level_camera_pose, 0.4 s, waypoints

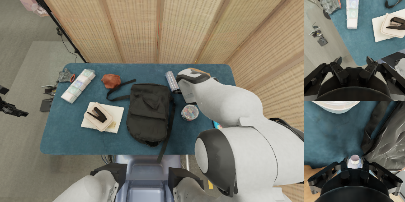R 192 797 376, -37 88 30, -92 -29 -27, 44. L -656 584 170, 0 100 0, 90 0 -43, 85. Camera 835, 1 93 36, 100 -1 0
R548699344463588530408471473044 L336646292500600500590500457085

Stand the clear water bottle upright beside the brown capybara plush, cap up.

R548699343463588530408471473040
